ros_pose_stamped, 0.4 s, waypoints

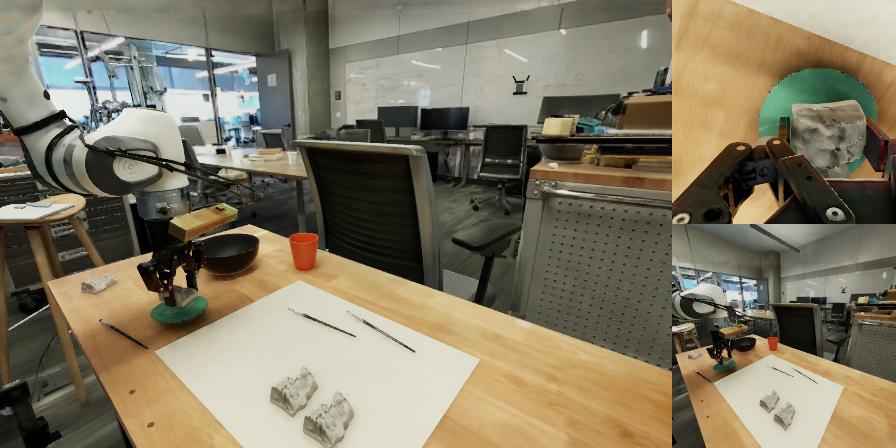R 465 157 55, 1 0 -100, -93 -36 -1, 50. Camera 240 -468 387, 70 64 -31, 67 -74 -2
pose: {position: {x: 0.4649, y: 0.1575, z: 0.0547}, orientation: {x: -0.823, y: 0.568, z: -0.002, w: 0.002}}
gripper: {position: 0.0496}

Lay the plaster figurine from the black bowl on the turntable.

pose: {position: {x: 0.4657, y: 0.1608, z: 0.0317}, orientation: {x: -0.824, y: 0.566, z: 0.006, w: 0.007}}
gripper: {position: 0.0093}
